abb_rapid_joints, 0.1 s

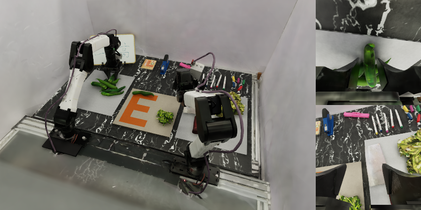R joints 27 73 36 11 28 21, 360 -195 142, 93 -5 -37, -11 -98 -14, 88. L joints 0 146 131 -75 -1 -9, 458 296 16, 2 1 -100, 16 -99 0, 39. Camera -427 -285 829, 66 21 -72, 30 -95 -1
T_ROB_R: MoveAbsJ [27.5,73.0,36.4,10.8,27.8,21.5], vmax, fine, tool0;
T_ROB_R: g_MoveTo 87.8;
T_ROB_L: MoveAbsJ [-0.4,145.7,130.6,-75.2,-0.8,-9.5], vmax, fine, tool0;
T_ROB_L: g_MoveTo 38.5;

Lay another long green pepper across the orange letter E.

T_ROB_L: MoveAbsJ [-0.4,144.6,129.8,-74.6,-0.5,-9.4], vmax, fine, tool0;
T_ROB_L: g_MoveTo 39.3;
